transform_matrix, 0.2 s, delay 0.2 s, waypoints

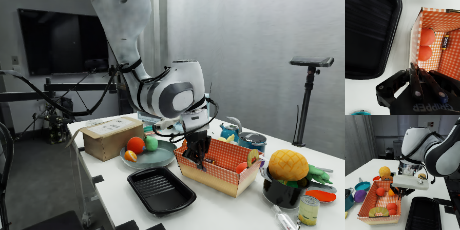R 552 80 80, 22 4 -97, 96 18 22, 6. Camera 91 -381 421, 59 77 -25, 79 -61 -2
matrix: -0.185 0.958 0.221 0.552 0.983 0.180 0.042 0.080 0.000 0.225 -0.974 0.080; gripper: 0.006

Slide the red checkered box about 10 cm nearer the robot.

matrix: -0.167 0.962 0.217 0.521 0.986 0.164 0.033 0.083 -0.004 0.220 -0.976 0.080; gripper: 0.000
